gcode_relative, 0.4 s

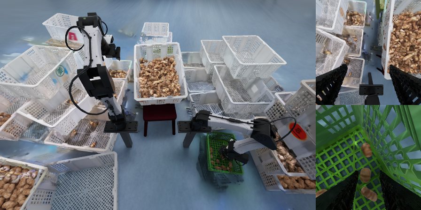R -69 -522 29, 33 -31 -89, -66 -75 1, 48. L 276 275 619, 47 -2 -88, 1 -100 2, 94. Camera -404 7 1039, 62 -1 -78, 0 -100 1

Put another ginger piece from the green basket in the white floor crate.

T1 G91 G1 X1.7 Y1.7 Z-2.2 A0.3 B-0.3 C-0.6 S48.4
